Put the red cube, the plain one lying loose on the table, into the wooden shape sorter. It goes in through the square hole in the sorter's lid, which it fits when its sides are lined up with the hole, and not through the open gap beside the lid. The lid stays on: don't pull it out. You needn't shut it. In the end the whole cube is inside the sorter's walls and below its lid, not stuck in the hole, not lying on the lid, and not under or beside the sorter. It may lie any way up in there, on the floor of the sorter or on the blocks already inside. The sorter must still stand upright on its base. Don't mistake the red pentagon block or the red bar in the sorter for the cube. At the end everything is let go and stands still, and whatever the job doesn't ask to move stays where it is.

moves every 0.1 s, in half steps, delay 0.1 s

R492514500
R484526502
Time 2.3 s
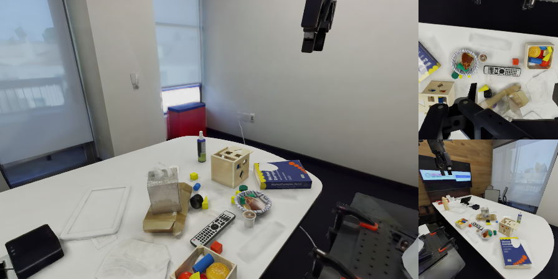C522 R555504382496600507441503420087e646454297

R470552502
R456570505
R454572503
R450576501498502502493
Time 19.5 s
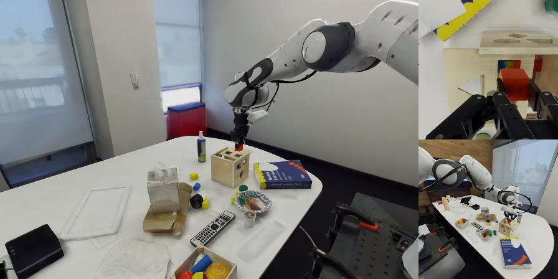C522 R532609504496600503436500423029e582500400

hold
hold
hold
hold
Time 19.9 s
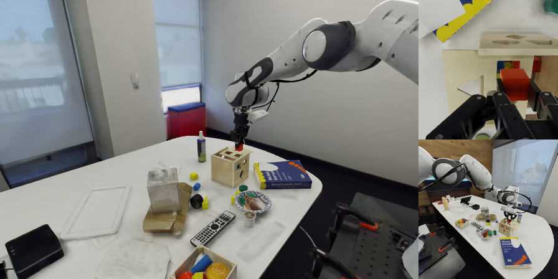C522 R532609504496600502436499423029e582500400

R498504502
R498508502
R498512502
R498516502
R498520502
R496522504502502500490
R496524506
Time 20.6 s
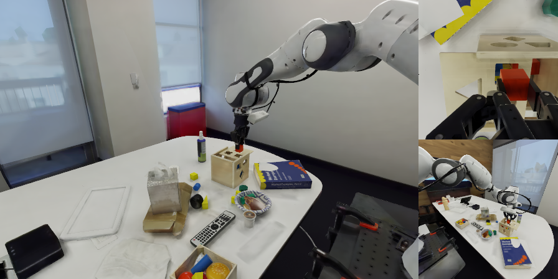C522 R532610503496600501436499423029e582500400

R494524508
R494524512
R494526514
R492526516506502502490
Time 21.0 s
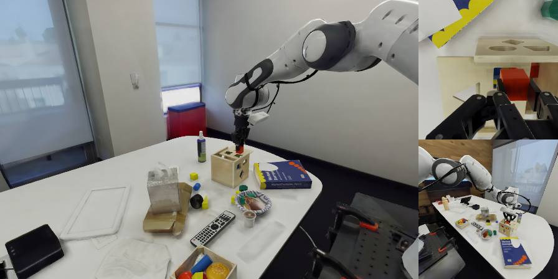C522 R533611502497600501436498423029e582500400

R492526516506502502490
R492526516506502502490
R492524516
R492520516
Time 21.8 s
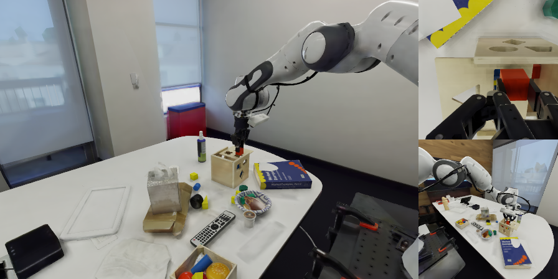C522 R532613502496600501436499423029e582501400

R496512512
R496508510
R496504510
R498504508
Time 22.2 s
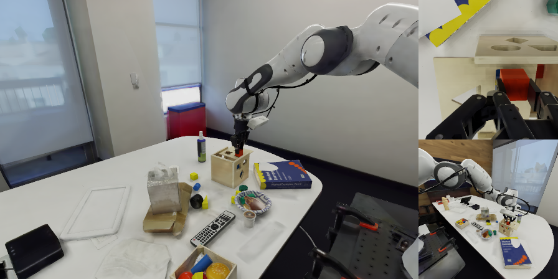C522 R532615503496600503436499423029e582503401

R498506506
R498506504
R498508504
R500508502
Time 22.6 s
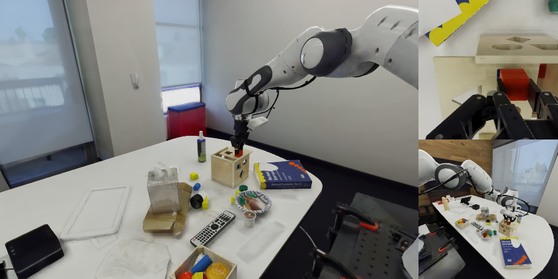C522 R532616503495600503436499423029e582504401

R500510502
R500510502
R500508502
R500504502
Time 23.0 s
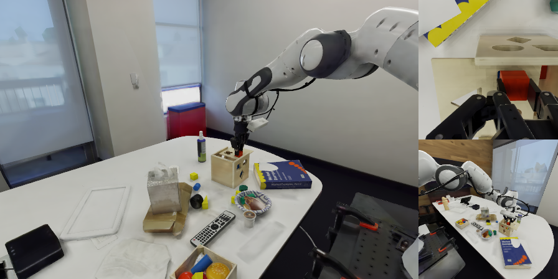C522 R532618503495600503436499423029e581505401

hold
hold
hold
R500498502500502498514
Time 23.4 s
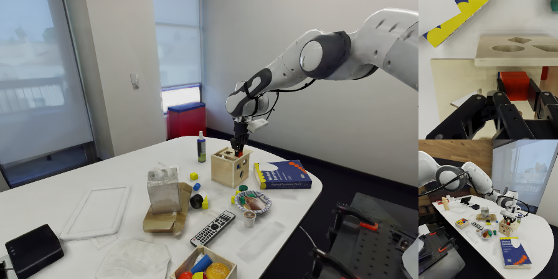C522 R532618503495600503436499423029e581506401

R500500502500500498514
R500500500500500498514
R502502498498500498509
R504500498
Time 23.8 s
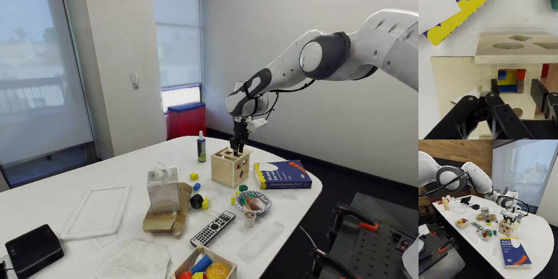C522 R531618504495600504436500424043e581506401

R504500498
R504500498
hold
hold
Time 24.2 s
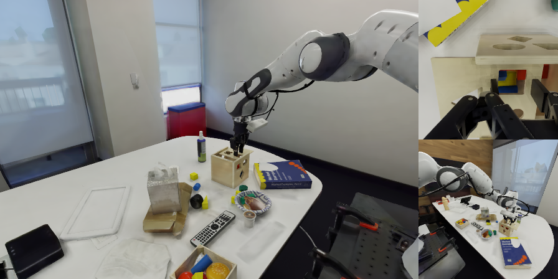C522 R532618504496600503435500424044e581506401

hold
hold
R500490500
R500480500
R500460500
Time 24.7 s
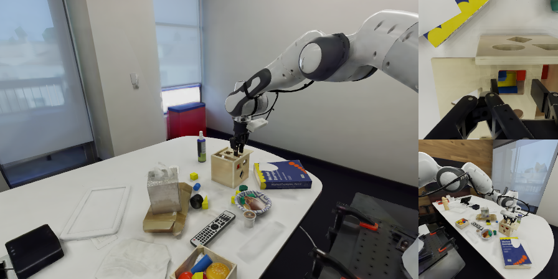C522 R532618504496600503436499424044e581506401

R502442498
R502414494500500500511
R504392490500500500511
R506386486498500498532
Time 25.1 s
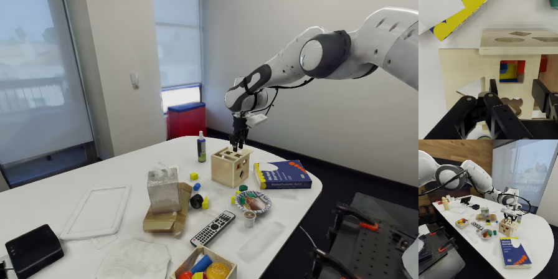C522 R531612506496600504435500424050e581504401

R508390480498500498523
R510414476496500498532
R512436474496500498524
R512464474496500500515
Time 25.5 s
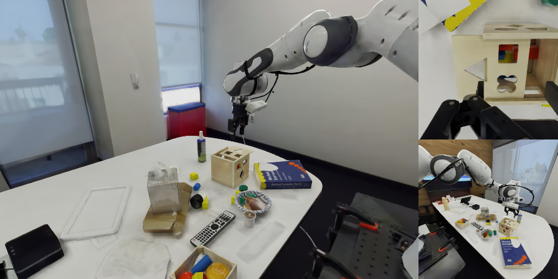C522 R530597507496600504435501424077e582497399

R512482476498500500506
R510492476
R510494478
R508492480
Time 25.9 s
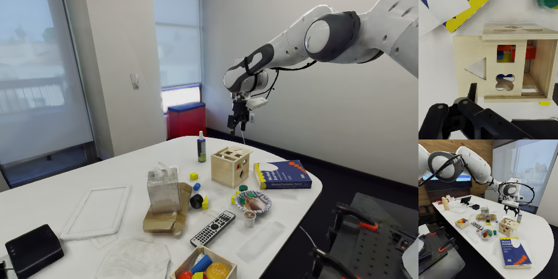C522 R531594506496600504435500424087e582495398

R508490482
R508492484
R508502482
R506514482
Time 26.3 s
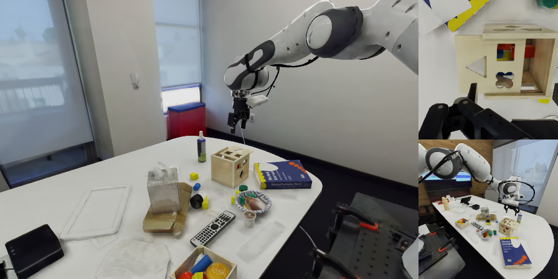C522 R531590505496600505435501424087e582492397

R504522484
R502522492
R500514498
R498504502
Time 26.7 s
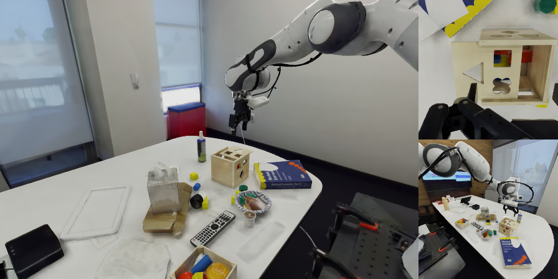C522 R532593503497600503435500424087e583490397

R496498506
R496498506
R496498506
R496498506
R496498506
R496500504
R496502504
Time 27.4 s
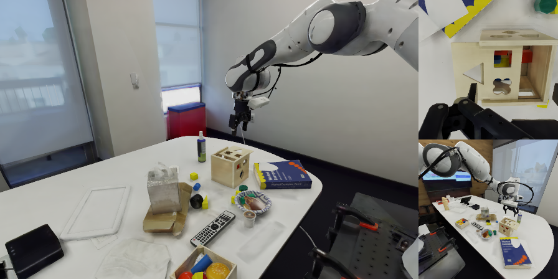C522 R532593503496600503435500424087e583490397

R498502502
R498504500
R498504500
R498506500
R500504500
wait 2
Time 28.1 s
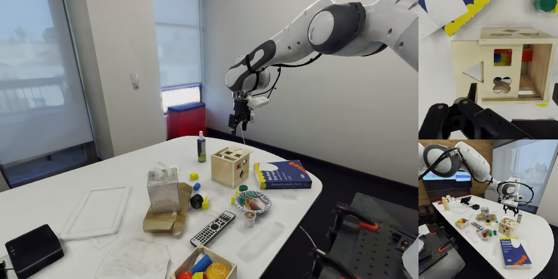C522 R532593504496600504435500424087e583491397

hold
hold
hold
hold
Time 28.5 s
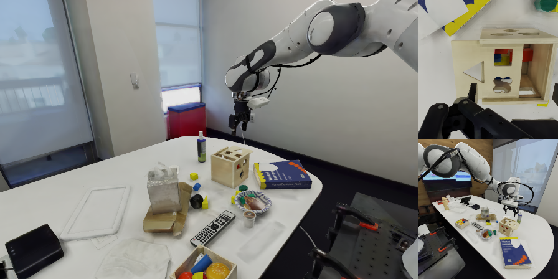C522 R532593504496600503435500424087e583491397

hold
hold
hold
hold
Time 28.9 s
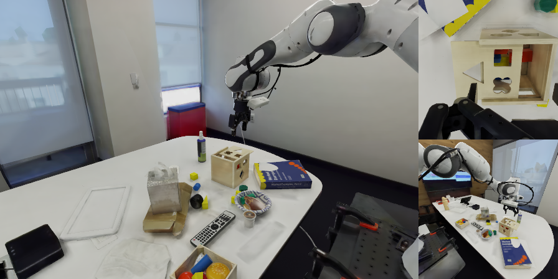C522 R532593504496600503435500424087e583491397

hold
hold
hold
hold
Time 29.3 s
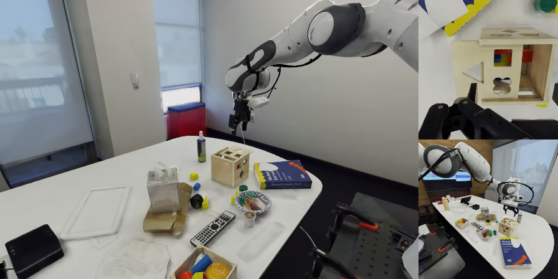C522 R532593504496600503435500424087e583491397

hold
hold
hold
hold
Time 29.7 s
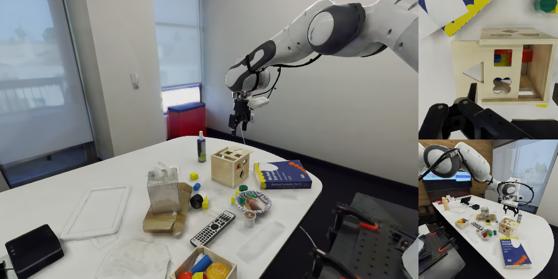C522 R532593504496600503435500424087e583491397

done
